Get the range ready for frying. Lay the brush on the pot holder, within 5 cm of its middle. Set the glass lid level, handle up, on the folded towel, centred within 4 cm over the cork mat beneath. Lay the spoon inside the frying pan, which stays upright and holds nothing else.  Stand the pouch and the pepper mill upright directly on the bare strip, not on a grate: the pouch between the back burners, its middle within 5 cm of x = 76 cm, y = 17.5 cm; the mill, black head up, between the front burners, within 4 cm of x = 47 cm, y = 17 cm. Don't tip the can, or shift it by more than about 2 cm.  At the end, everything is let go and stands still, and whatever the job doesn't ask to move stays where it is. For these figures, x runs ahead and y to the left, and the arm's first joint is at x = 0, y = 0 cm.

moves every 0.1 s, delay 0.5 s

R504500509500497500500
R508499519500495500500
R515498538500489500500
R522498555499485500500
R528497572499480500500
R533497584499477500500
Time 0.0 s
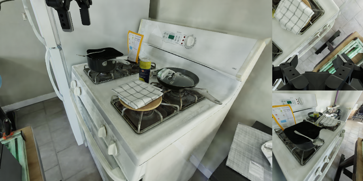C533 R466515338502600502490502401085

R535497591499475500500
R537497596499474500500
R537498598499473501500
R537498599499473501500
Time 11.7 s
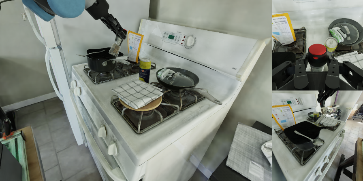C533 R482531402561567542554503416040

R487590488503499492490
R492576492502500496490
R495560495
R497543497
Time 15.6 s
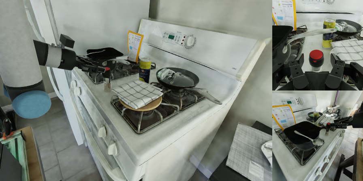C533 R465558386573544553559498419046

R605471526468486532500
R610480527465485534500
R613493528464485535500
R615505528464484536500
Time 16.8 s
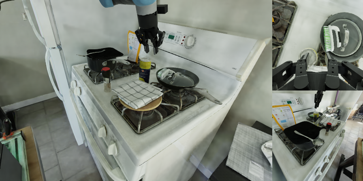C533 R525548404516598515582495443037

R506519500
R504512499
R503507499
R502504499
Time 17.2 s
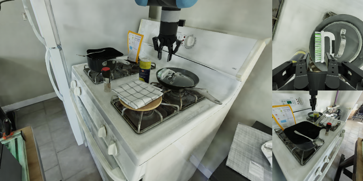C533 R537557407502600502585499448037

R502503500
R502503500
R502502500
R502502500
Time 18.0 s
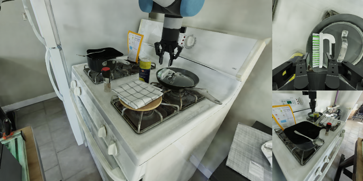C533 R539562407500600500586500448037

hold
R499509500500501500500
R499518499500502500500
R499525499
R499529499
R499527499
R499524499
R499517499
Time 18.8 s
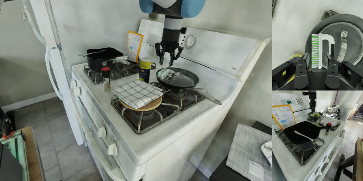C533 R539563407500600501585500448037

R498512499
R498507499
R498505499
R498502499499500500463
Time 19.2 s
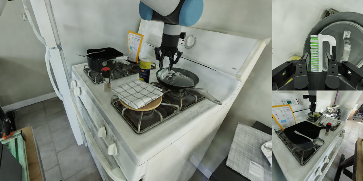C533 R539569407501600501585500447037

R498501499499500500463
R499501499499500500463
hold
R499500500500500500475
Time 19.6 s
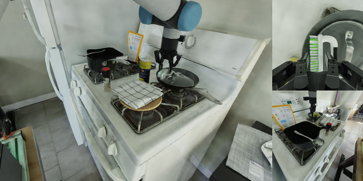C533 R539571407501600501584500447037

R499500501500500500475
R499500501500500500475
hold
hold
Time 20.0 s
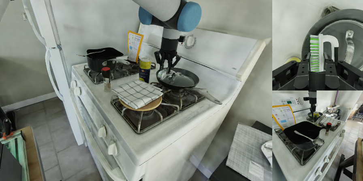C533 R539571407501600500584499446025

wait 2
R500489500
R500478500
R499456501
R498435502
R488421506
R478413510
R459422517
R442433523
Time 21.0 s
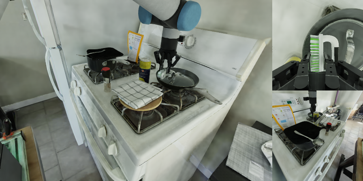C533 R539570407500600500584500446025

R426450529
R415464533
R407477536
R403486537
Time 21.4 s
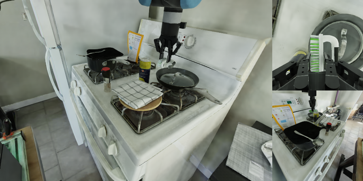C533 R535552409500600499584500446025

R400492538
R400495539
R399498539
R399501539
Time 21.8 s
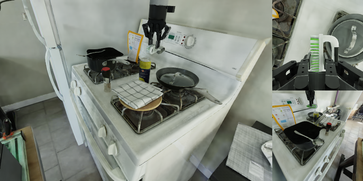C533 R517541416500600500584499446025

R404509537
R409516535
R426527528
R442536522
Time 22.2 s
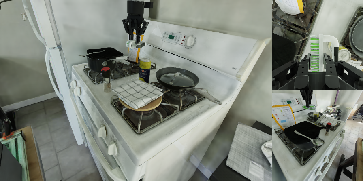C533 R493540425500600499584499446025

R462537514
R477537509
R488531505
R494525502
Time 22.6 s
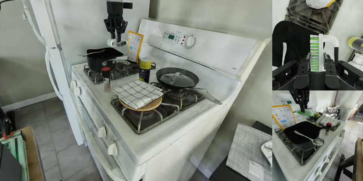C533 R470543434500600499584499446025

R498517501
R499510500
R500505500
R500503500
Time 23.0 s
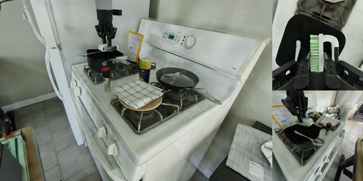C533 R461551437501600500584499446025

hold
hold
hold
hold
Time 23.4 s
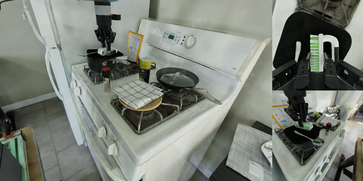C533 R460555437501600500584499446025

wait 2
R501499500500500500514
R501499500500500500514
R501499500500500500514
R501499500500500500514
R501499500500500500509
hold
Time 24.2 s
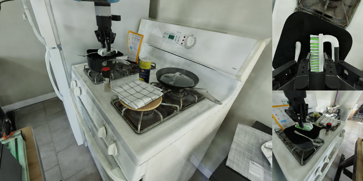C533 R460556437501600500584499446025

hold
hold
R500489500
R500479500
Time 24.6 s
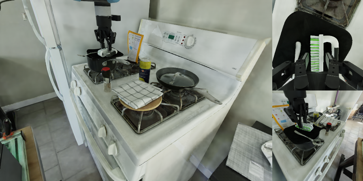C533 R460556437501600500584499446039

R504464503500506500500
R508452506500511500500
R515453512500521500500
R521457517499530500500
R529464523499540500500
R534471527498547500500
R538476530497552500500
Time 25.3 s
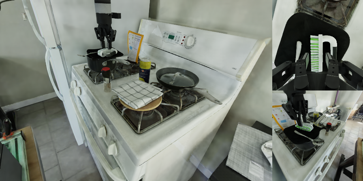C533 R461550438501600499583499445039

R541478532497555500500
R542479533497557500500
R542480533497558500500
R542480533497559500500
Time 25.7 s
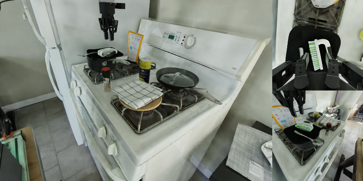C533 R466540442500600499566499425039

R542480533497559500500
R542481534497559500500
R542481534497558500500
R540482532497556500500
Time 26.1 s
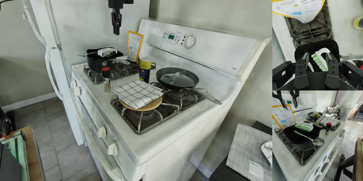C533 R476535450499600496525497403039

R539483531497554500500
R533489526497546500500
R527494521498539500500
R520504516498529500500
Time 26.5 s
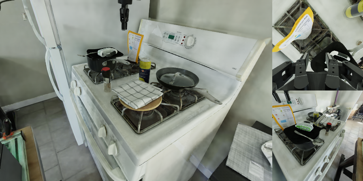C533 R486530458497600495476494403039

R514512511499522500500
R509516507499514500500
R505517504499508500500
R503513503500504500500
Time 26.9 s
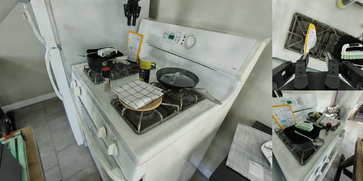C533 R496526466495600494438492422039

R501509502
R500506501
R500502501
hold
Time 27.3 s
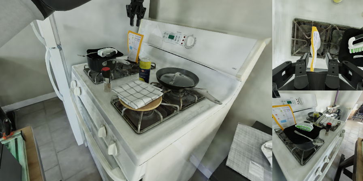C533 R499528468494600494426492433039

hold
hold
hold
hold
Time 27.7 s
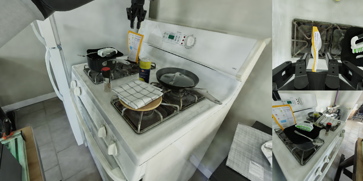C533 R499531469494600494425491434039

hold
hold
hold
hold
R500508499
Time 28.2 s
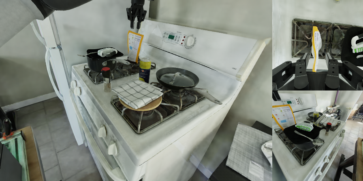C533 R499530469494600494425492434039

R501516499
R501525499
R501532499
R501531499
R500529499
R500523499
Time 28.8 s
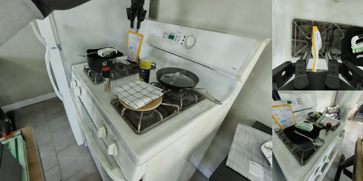C533 R499531469494600494425492434039

R500518499
R500512499
R500508500
R500504500
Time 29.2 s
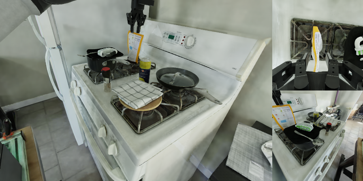C533 R499538469494600494425492435039

R501502500
R501501500500499500461
R500501500500499500461
R500501500500499500461
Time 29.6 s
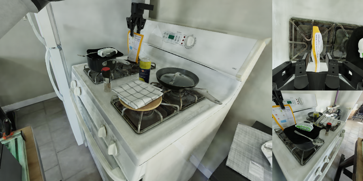C533 R499542469494600494425492435039

hold
R500501500500500500475
R500500500499500500489
R500500500499500500492
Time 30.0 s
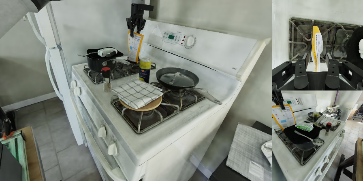C533 R499542469494600494425492434038

R500500500499500500492
R500501500500500500492
hold
hold
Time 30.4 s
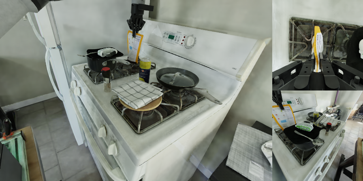C533 R499542469494600494425492434008

hold
hold
hold
hold
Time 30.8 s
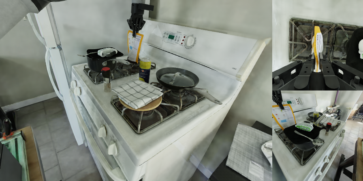C533 R500542469494600494425492434008

R500489499
R501479498
R507474490500502500492
R514473483
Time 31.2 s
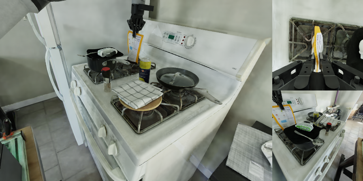C533 R500543469494600494425492434008

R529484467500505500492
R541492452500506500492
R553501438500507500492
R562508429500507500492
R566512426500506500492
R568515426500505499492
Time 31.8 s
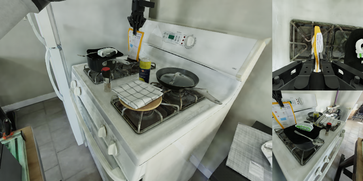C533 R501538467494600494425491435008

R558521437501504499492
R548527448
R532530465
R520531478
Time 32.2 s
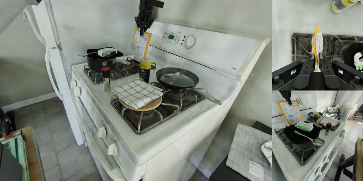C533 R515539452493600494421491439008

R511526487
R506521493
R503513496
R502507498
